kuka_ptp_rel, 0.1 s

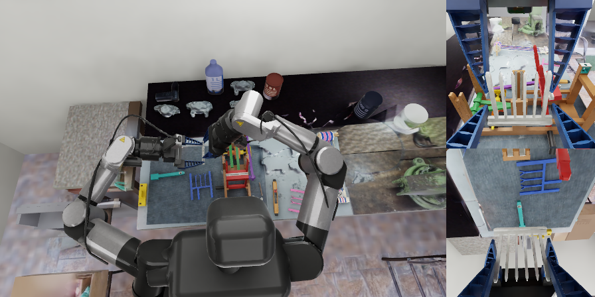R joints -107 -48 63 -82 63 -79 -115, 387 64 271, -1 51 -86, -100 1 2, 59. L joints -55 74 -42 -92 -25 -63 -10, 386 81 234, -2 -96 -27, -100 1 3, 72. Camera 21 -1 1133, 39 -1 -92, -6 -100 -2

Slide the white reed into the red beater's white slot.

R: GRIP(18.4)
L: PTP_REL {A1 0.36, A2 0.87, A3 0.52, A4 0.91, A5 0.70, A6 -1.43, A7 0.56}
L: GRIP(72.8)
